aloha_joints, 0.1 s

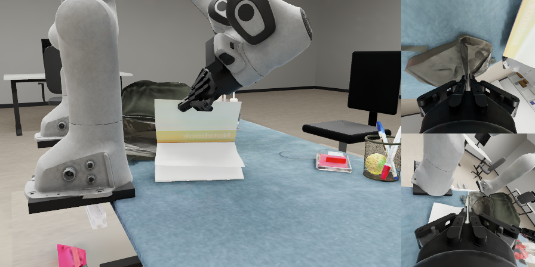R joints -11 -4 -9 -153 23 95 107, 214 -225 174, -55 64 -54, 31 76 57, 4. L joints 21 22 -51 -121 3 97 -44, 331 22 172, -63 13 -77, -50 -82 27, 6. Camera -79 -1042 298, 37 90 -22, 93 -38 0
[0.365, 0.390, -0.895, -2.113, 0.049, 1.701, -0.773, 0.07, -0.200, -0.074, -0.162, -2.670, 0.404, 1.655, 1.870, 0.05]

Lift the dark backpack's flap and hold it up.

[0.413, 0.393, -0.880, -2.116, 0.006, 1.695, -0.666, 0.00, -0.149, -0.086, -0.108, -2.675, 0.436, 1.656, 1.886, 0.00]
